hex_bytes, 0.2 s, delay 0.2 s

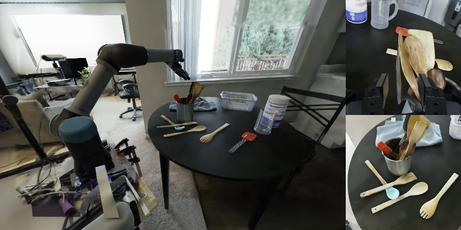R 103 195 1002, 58 54 -61, -64 -16 -75, 34. Camera 496, -1 46 89, 100 3 0

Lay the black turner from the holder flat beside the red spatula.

802803804800800800993
